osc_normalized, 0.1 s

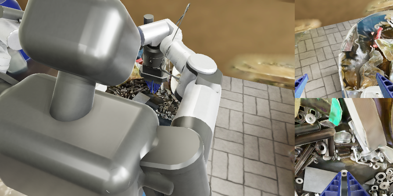R 439 -22 33, 0 -1 -100, -1 -100 1, 11. L 438 317 201, 78 -22 -58, -25 -97 3, 103. Camera -172 -220 773, 59 22 -78, 35 -94 0

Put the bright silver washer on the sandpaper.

[0.000, 0.000, 0.000, 0.000, 0.000, 0.000, 1.00, 0.000, 0.000, 0.000, 0.000, 0.000, 0.000, -1.00]
